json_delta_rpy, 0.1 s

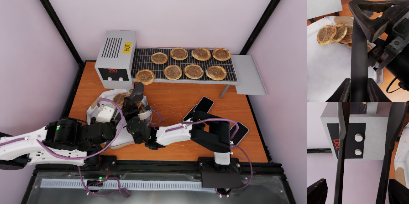R 235 142 209, 92 39 -5, -5 -1 -100, 66. L 127 181 243, 69 -27 -67, -37 -93 0, 18. Camera -147 1 851, 52 2 -85, 2 -100 -2

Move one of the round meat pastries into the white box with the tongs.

{"right": {"position": {"x": 4.6, "y": -2.3, "z": -0.7}, "grip": 0.75}, "left": {"position": {"x": 5.6, "y": -3.1, "z": -0.9}, "rotation": {"roll": -0.1, "pitch": 0.1, "yaw": -0.3}, "grip": 0.13}}
